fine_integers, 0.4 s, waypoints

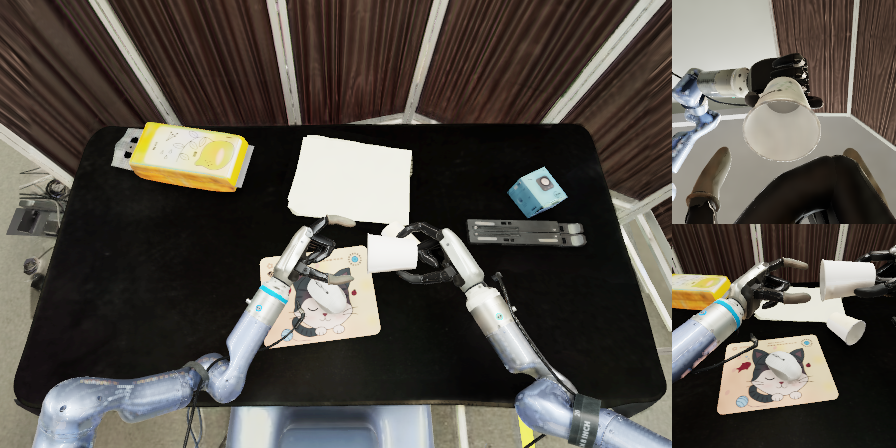R 423 -130 212, 3 100 -4, 98 -2 18, 57, tips -19 87 127, -34 132 142, -31 77 86, -48 80 77, -59 83 58. L 426 -35 210, -6 -97 25, 99 -2 14, 90, tips 12 78 132, 25 157 140, 27 84 83, 38 88 64, 54 84 56. Camera 223 -20 854, 37 2 -93, 2 -100 -1
42261,-13013,21235,-11675,-13647,-13415,5678,-1930,8699,12667,-3354,13207,14215,-3080,7750,8620,-4758,7956,7735,-5866,8256,5755,42641,-3477,20957,11080,9010,-12513,8950,1154,7786,13229,2539,15704,14041,2708,8364,8269,3778,8769,6358,5446,8371,5557

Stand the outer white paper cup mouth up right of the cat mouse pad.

42350,-12902,21511,-11604,-13663,-13506,5344,-1932,8691,12675,-3354,13211,14215,-3080,7750,8620,-4758,7956,7735,-5866,8256,5755,42411,-7585,21349,11068,9012,-12521,8646,1155,7781,13232,2537,15711,14039,2708,8364,8269,3778,8769,6358,5446,8371,5557
